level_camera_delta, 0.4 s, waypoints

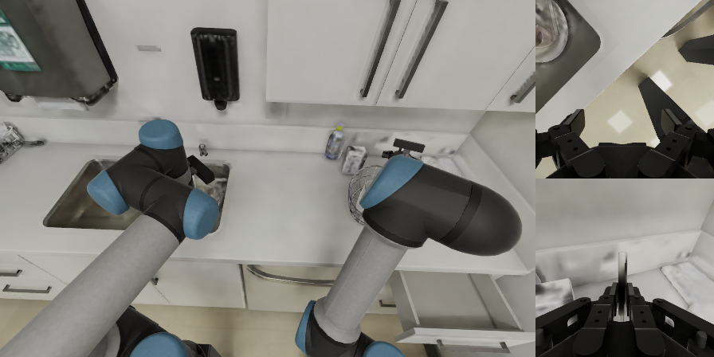R 538 647 728, 41 43 81, 90 -6 -42, 10. L -210 593 389, -2 100 0, 71 1 -70, 85. Camera 897, 2 74 67, 100 -3 0

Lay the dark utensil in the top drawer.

R505387491506502500490 L500500500
